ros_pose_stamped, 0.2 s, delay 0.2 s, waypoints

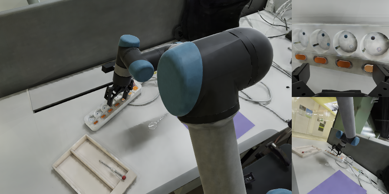R 646 182 69, -11 32 -94, 31 -89 -34, 85. Camera 77 339 853, 54 -28 -80, -47 -88 0
pose: {position: {x: 0.6461, y: 0.1818, z: 0.0687}, orientation: {x: -0.971, y: -0.167, z: 0.028, w: 0.171}}
gripper: {position: 0.0850}

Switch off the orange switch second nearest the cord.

pose: {position: {x: 0.6457, y: 0.1820, z: 0.0658}, orientation: {x: -0.970, y: -0.166, z: 0.033, w: 0.171}}
